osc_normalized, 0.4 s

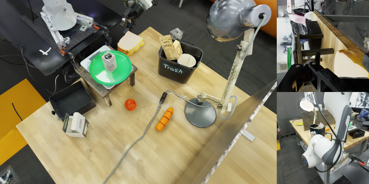R 302 184 70, 11 -96 -27, -3 27 -96, 75. Camera 892 -335 805, -31 34 -89, 74 67 0

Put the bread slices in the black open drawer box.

[0.000, 0.000, -0.002, 0.000, 0.000, 0.000, -0.70]
